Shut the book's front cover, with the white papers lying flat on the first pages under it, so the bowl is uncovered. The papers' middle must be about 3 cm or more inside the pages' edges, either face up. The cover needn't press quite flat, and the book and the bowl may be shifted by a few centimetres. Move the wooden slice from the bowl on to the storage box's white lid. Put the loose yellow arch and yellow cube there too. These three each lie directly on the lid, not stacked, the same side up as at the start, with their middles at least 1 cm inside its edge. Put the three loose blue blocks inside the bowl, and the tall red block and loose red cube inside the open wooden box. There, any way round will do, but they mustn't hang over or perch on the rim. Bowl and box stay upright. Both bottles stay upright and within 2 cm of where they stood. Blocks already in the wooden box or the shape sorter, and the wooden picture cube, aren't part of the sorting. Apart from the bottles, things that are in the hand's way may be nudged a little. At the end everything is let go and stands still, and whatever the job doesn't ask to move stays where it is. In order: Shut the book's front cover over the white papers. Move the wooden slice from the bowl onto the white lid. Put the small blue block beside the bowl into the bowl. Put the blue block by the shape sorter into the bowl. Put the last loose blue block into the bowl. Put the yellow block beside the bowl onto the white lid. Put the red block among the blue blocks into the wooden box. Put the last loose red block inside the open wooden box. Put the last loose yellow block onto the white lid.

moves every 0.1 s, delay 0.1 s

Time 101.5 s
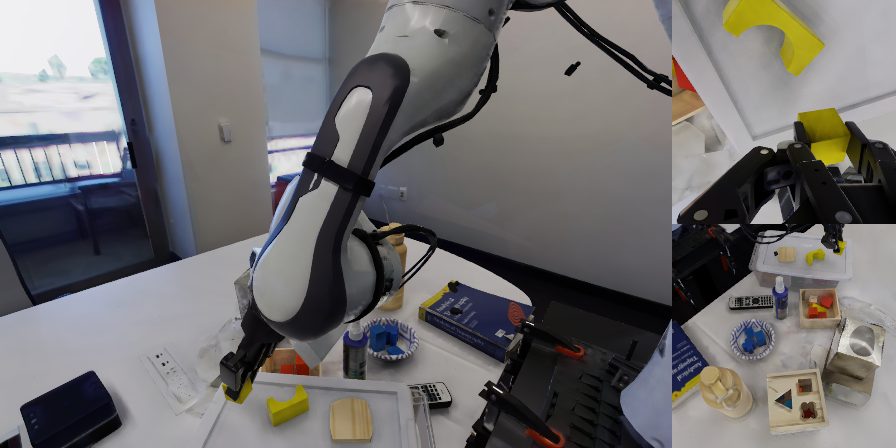C522 R461607343462592496464481409033e552463339

R505514510503503501490
R502508508502503502490
R500504505502502502490
R499503504502502502490
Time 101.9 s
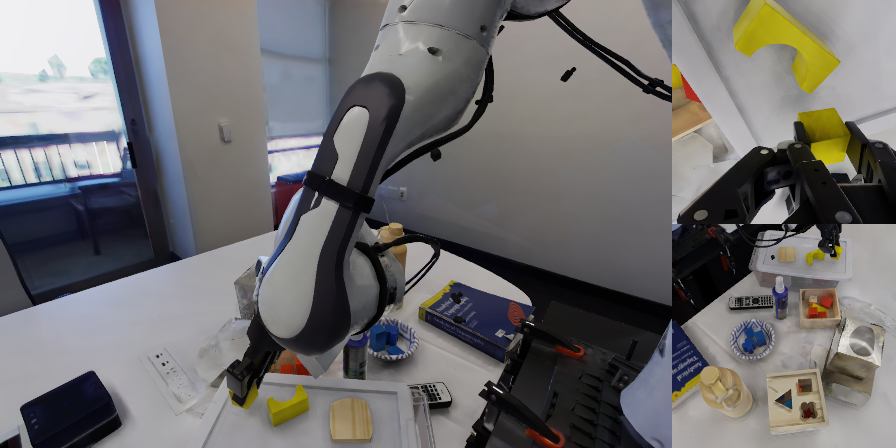C522 R463609344462593497463482409033e551465340

R499503502502501502490
R499503502502501502490
R499503502502501502490
R500503501
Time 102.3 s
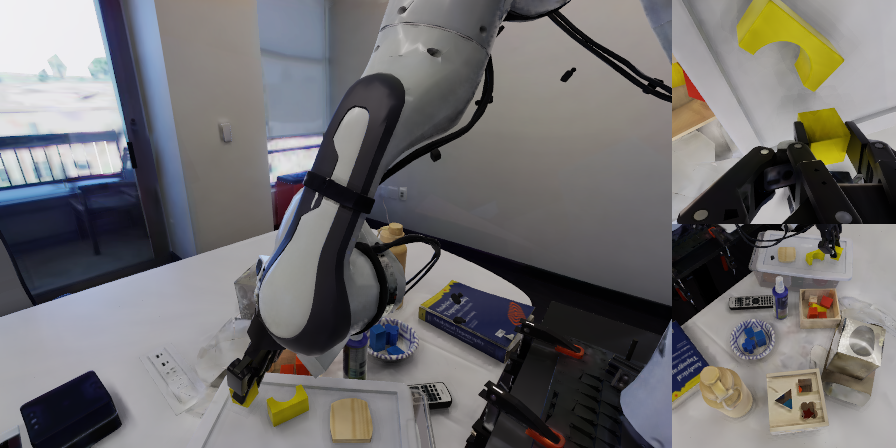C522 R462609345461592499462483409033e551465340

R500503500
hold
hold
hold
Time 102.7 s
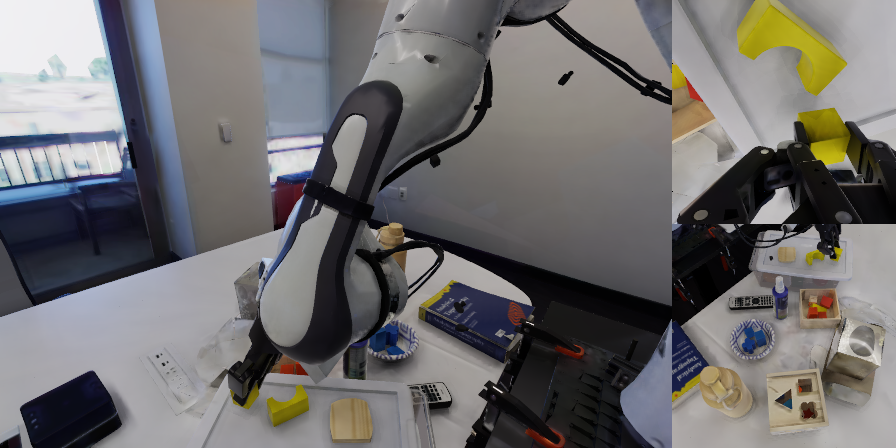C522 R463610345461592500462483409033e550466340

hold
hold
hold
hold
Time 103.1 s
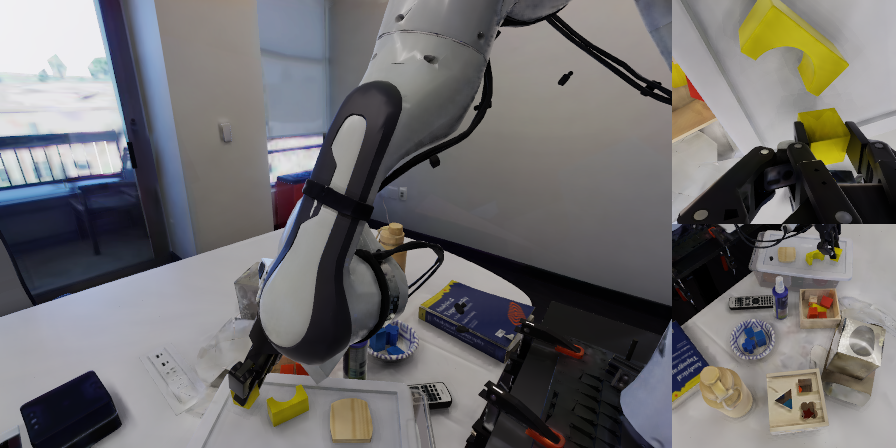C522 R463610345460592500462483409033e550466340

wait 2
R496504500499500500490
R494509501497500500490
R496513500497500499490
R498515501496500499490
R501513500497500499490
R504510499
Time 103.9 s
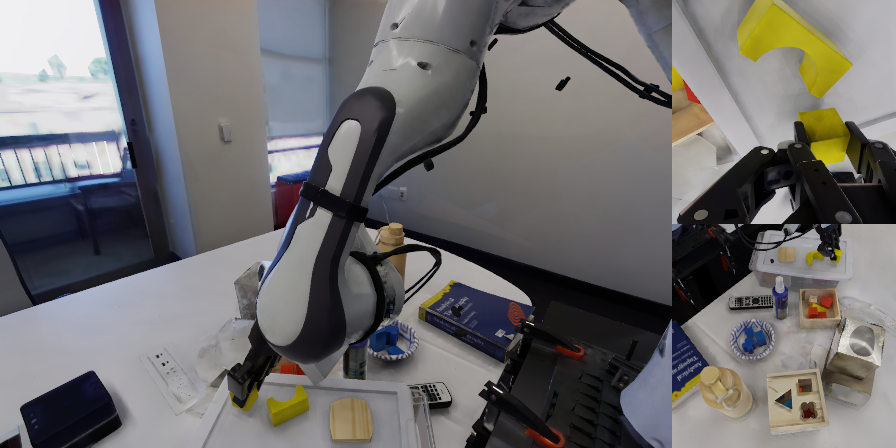C522 R462612345461592498461481410033e550468342

R502506499
R501504498
R500503498
R500502498
